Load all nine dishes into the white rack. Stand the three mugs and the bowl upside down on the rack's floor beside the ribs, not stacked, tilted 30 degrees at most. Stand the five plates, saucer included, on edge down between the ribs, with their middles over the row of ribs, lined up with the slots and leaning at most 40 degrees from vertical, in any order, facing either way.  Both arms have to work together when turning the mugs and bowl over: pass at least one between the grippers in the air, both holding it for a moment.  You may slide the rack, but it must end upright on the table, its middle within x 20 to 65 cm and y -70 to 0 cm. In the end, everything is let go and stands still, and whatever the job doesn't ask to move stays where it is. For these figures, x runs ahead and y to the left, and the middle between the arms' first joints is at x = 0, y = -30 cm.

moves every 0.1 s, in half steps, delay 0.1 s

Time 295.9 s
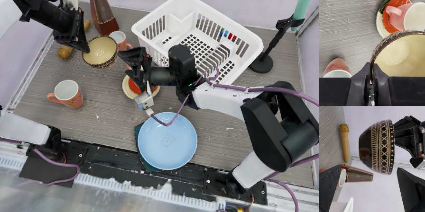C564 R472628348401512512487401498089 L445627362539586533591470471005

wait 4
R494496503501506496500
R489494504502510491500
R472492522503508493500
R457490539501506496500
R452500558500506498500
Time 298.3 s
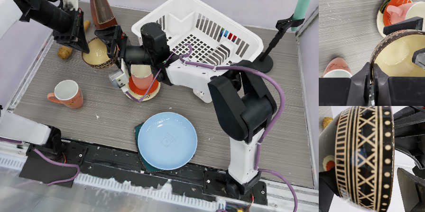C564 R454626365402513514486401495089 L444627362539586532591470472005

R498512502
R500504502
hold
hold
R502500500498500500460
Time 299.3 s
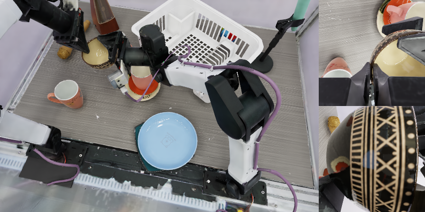C564 R453629366402514515485401497060 L444627362539586532591470472005

R500494498
R500494498
R500494498
R500494498
R500494498
R500496498
R500496498
R500496498
R500494498
R500496498
R500496498
R500496498
R500496498
R500496498
R500496498
R500496498 L500500500500498502528
R500496498 L500500500500498502528
R500496498 L500502500500498502525
R501500504 L496502501
R503502506 L494502501
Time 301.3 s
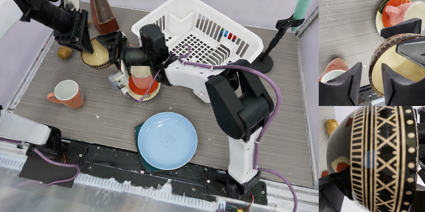C564 R453628365402513512486401495060 L445627362539586533591470471032

R503504506 L494502501
R503502506 L496502499
R503504506 L496502499
R503504506
R507518505496504501490 L487482484492502502500
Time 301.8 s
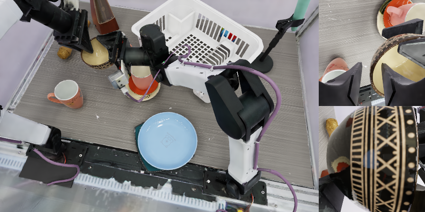C564 R453628365402513513486401495060 L445627362538586533591470472032

R513534502 L477464468486504503500
R519538504476504501490 L468430472491500506500
R525536511457508500490 L466408482498500509500
R531504520436514505490 L469378488519498513500
R538480527422518507490 L471358487534494518500
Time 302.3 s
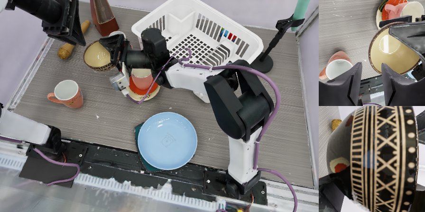C564 R455631365402514514486401503060 L442614361537586536592472473032

R549444531411522511490 L477336474552492516500
R556398534409528516490 L483322467564492512500
R565366532414532521490 L495312454571492500500
R575356528419534524490 L501304453578494491500
R583384527421536524490 L548334482568506483500
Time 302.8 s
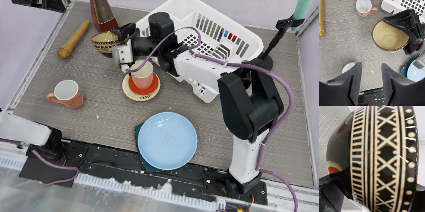C564 R464622373404517523498415553060 L441576355534561571593488465032

R587418528419538522490 L591368515555518479500
R594458530416540519490 L630460558522522489500
R596476532416542519490 L647528585496520499500
R601492535420546520490 L649598595474512511500
R603498537425548521490 L641634586465508517500
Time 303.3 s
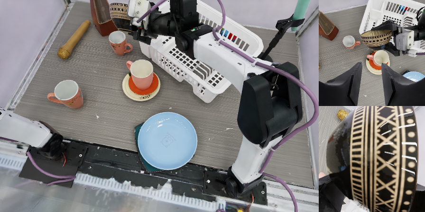C564 R481618382411522539523448582060 L462567358549548573586489449032

R605506534429548522490 L627654565461502522500
R605512534431550524490 L610642540467498519500
R604520531431550524490 L599644527469494520500
R601532529431550524490 L594660520469494527500
R594548522429550524490 L584674510469492530500
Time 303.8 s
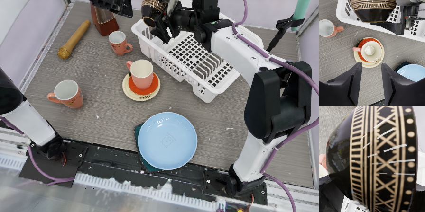C564 R501626389423533554553486584060 L483598364541574554586490449032

R589562519427550524490 L573680500470492534500
R576572514424548527490 L557670491476492533500
R567580507422546528490 L546654487481492530500
R551572502422544530490 L532632488487494527500
R540558496426542529490 L524616489490494522500
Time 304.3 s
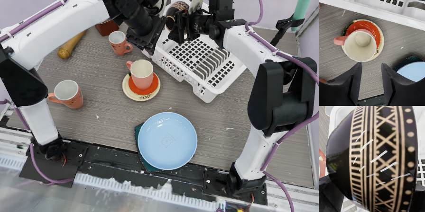C564 R517641392435549558574526562060 L494629359522589539587500451032

R521538494434536529490 L511592494493496518500
R506524491440532528490 L501578494495498515500
R492516489448524527490 L498550498498498513500
R484514491454520523490 L498530502500498508500
R480514494463514519490 L501518506501498506500
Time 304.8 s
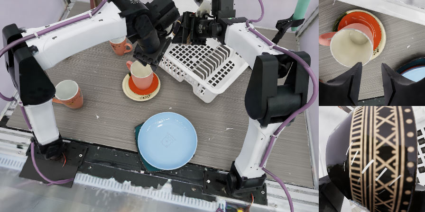C564 R519647391438558553578550537060 L494640357515592535588504452032

R479514496469510518490 L501518506501498506500
R481516496478506512490 L499518504499500506500
R481518496483502509490 L499518504499500506500
R483508495489500508490 L498518502499500506500
R485502495491498508490 L498512502
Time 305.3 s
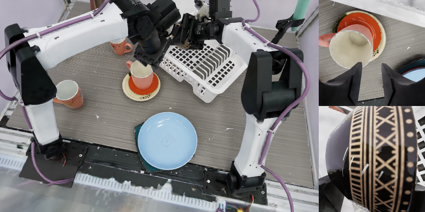C564 R518652391438561549577559524060 L495642358514593535588505452032

R487496494493498507490 L498506500
R487494496495498505490
R489494496495496505490
R489494496495496505490
R489494496497496505490
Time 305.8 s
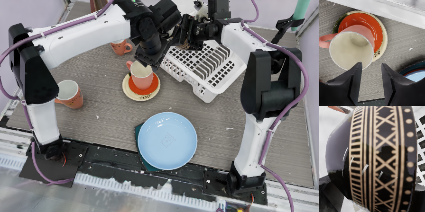C564 R517652391438562549577559523060 L494643358513593536588506452032

R491494496497496505490
R491494494
R493496497
R498498498
hold
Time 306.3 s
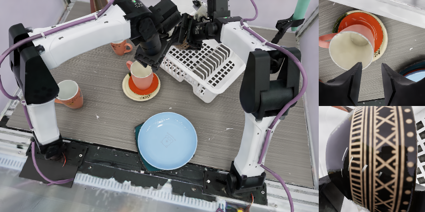C564 R516652390436561547576561523060 L494643358513593535588506452032

hold
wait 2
R504514507504504499490 L512512508503500495500
R505526513508508500490 L522526516508502488500
R496544511508506500490 L517542515506500491500
R491560504506506501490 L510546510505500493500
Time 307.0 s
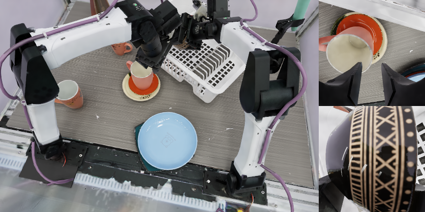C564 R516653391436559548575562524060 L495649358513593535588506452032

R485566499502504500490 L503532506503500495500
R483566495 L496526503502500498500
R491564494499504496490 L496512503
R498564492497504494490 L499498504
R506546499499506494490 L501488506
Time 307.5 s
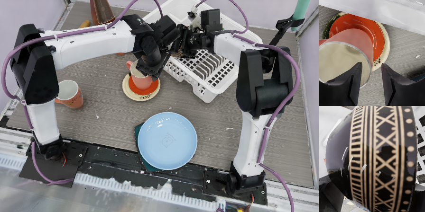C564 R512663388434560546574563523060 L494656357511593535588507452032

R508532500501506496490 L501486506
R508520500503506495490 L499486504
R509514502503506495490 L499486504
R509514502503504495490 L499486504
R508514500503504495490 L499486504
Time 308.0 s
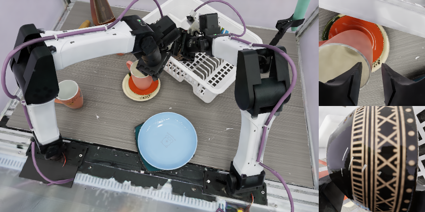C564 R512666389435561546574563522060 L494656358512593535588506452032

R508512500 L498490502
R506508501 L500494502
R503498504
R501494504
R500494502
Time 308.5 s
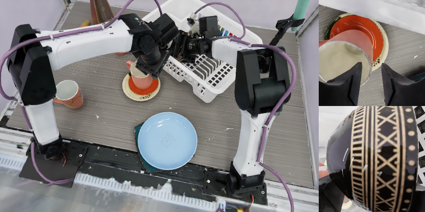C564 R513668388437562547576562521060 L494654358514592536588506452032

R500496500
R500496498
R500496498
R500496498
R500496498
R500496498
hold
R500496498500500500530
R500496498500500500530
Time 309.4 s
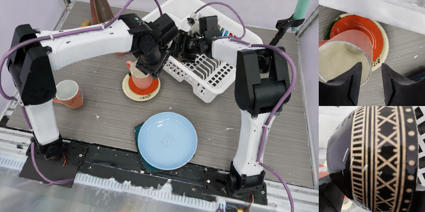C564 R513668389437561548576561521060 L494654358514592536587506452032

R500496498500500500528
hold
R501504494
R501504496
R501504496
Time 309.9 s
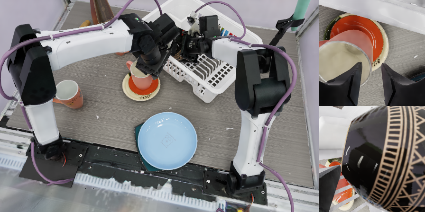C564 R513667389437560548576562522089 L495654358514592536588506452032

R515498493494498499500
R529492492491496498500
R545486501492496500500
R556482514494496499500 L500504498
R564478526 L498504498
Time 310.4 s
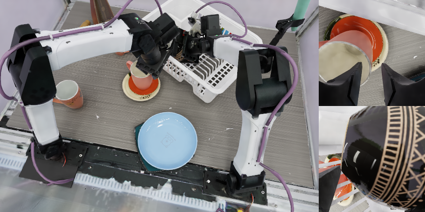C564 R515667388437562546576562521089 L495654358514592536588506452032

R563482530 L498504498
R558490523 L498504498
R553498518492494502500
R549500519493496504500 L500504498
R547500519493496504500
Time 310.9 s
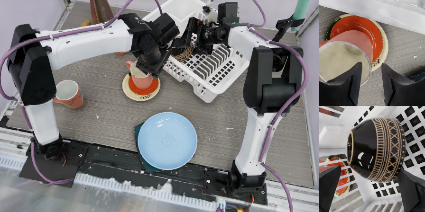C564 R528658394438561549577560522089 L495654358514592536588506452032

R532512526493498504500
R514520538494498503500
R500536541493498504500
R495550536490498502500
R493548536490498502500
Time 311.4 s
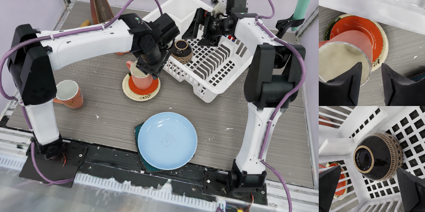C564 R532656402438560551577560522089 L495654358514592536588506452032

R491540538494498503500
R481532526
R471530508498500502500
R461530489
R456532482
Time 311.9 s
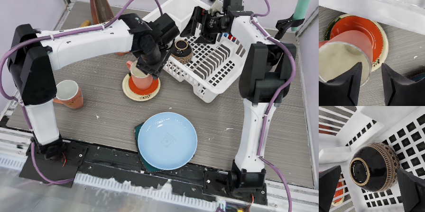C564 R529659405437559550576560524089 L495654358514592536588506452032

R457522476496504503500
R457500478500506502500
R453494470498504502500
R448498461496502503500
R460484465492502502500
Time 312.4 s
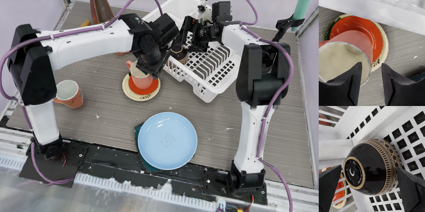C564 R521664398437562547576561522089 L495654358514592536588506452032

R476470470490500502500
R493448487492502502500
R500432492493504504500
R527416505495512505500
R556408515498522509500
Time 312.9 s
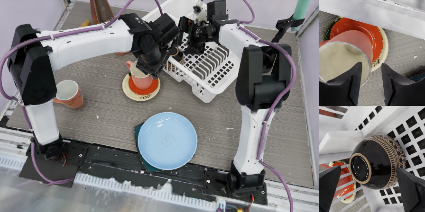C564 R519659394438564545577561520089 L495654358514592536587506452032

R607408518498534511500
R648414516495546515500
R656400494496544519500
R640388466497536525500
R577370428499514527500
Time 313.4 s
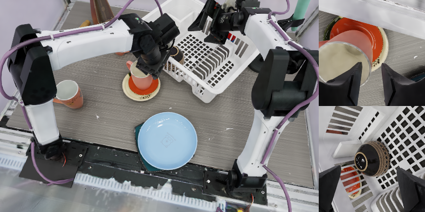C564 R541642397446559559576565505089 L495654358514592536587506452032

R526354405506494529500
R508352396510484529500
R518360393509484527500
R551390406498502529500
R583416423485520529500
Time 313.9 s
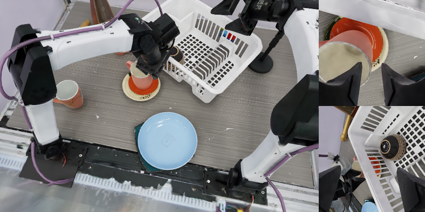C564 R551609380439544566566574511089 L495654358514592536587506452032

R579434437479528529500
R565440446477530529500
R541444459484524523500
R526446468491518518500
R513460481496510513500
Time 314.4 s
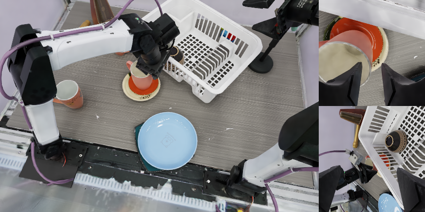C564 R564599371447543573559581495089 L495654358514592536587506452032

R509476492496506509500
R506490499495502507500
R506494501495502507500
R509496502497502507500
R509496504497502507500
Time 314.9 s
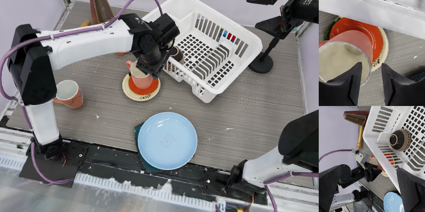C564 R564596369448542574556582493089 L495654358514592536587506452032

R507496505
R503498506
R501504506
R501512506
R503514506
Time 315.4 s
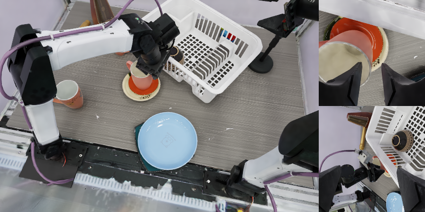C564 R565594369448540575555583494089 L495654358514592536587506452032

R503510504
R500506502
hold
hold
L500500500500500500468
